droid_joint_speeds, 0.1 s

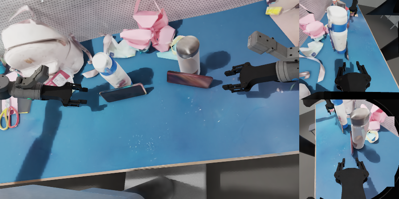R joints 49 57 -79 -50 52 -17 75, 412 -289 93, 6 83 -56, 97 -18 -16, 45. L joints -14 64 37 -88 -37 5 -64, 355 211 102, 9 -82 -57, -96 -21 16, 44. Camera 155 -206 700, 29 25 -92, 8 -97 -24

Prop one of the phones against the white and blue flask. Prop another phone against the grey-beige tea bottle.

done
